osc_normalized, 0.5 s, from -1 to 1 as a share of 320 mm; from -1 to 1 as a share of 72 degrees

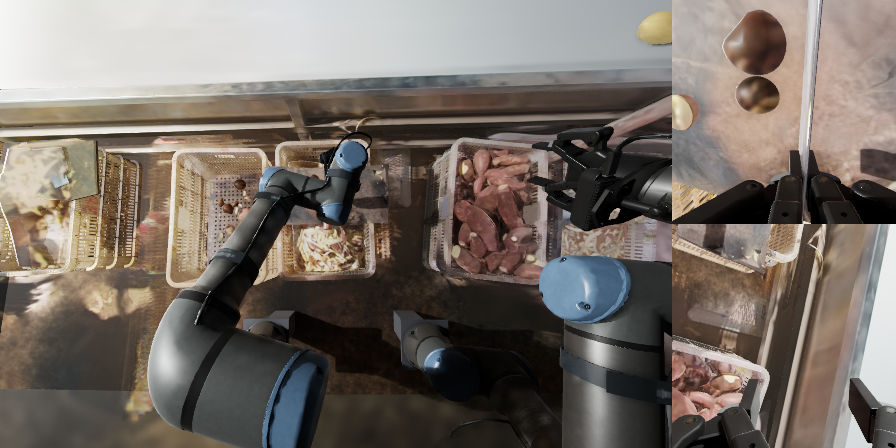R 480 -368 708, 52 26 -82, 79 23 57, 62. L 504 56 328, -9 25 -96, 14 -96 -26, 4. Camera 308 3 1171, 12 3 -99, 0 -100 -3

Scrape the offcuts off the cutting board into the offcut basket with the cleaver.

[0.000, 0.000, 0.000, 0.000, 0.000, 0.000, -0.42, 0.000, 0.001, -0.015, 0.000, 0.000, 0.000, 1.00]
